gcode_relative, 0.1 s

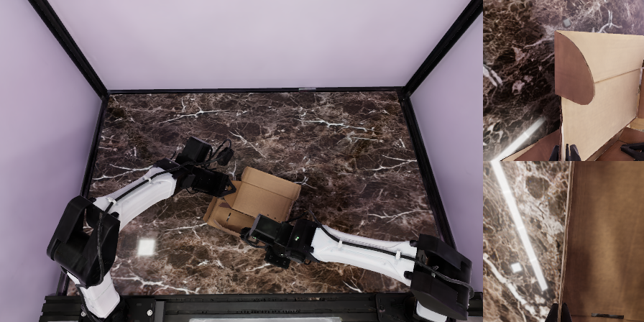R 163 -27 33, 6 18 -98, 94 -35 -1, 3. L 331 92 76, 1 -68 -74, -40 -68 62, 2. Camera 40 58 908, 42 0 -91, -1 -100 -1

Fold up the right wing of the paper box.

T1 G91 G1 X0.0 Y0.0 Z0.0 A0.0 B0.0 C0.0 S1.7
T2 G91 G1 X0.4 Y-0.2 Z-0.1 A-0.1 B0.0 C0.2 S0.3
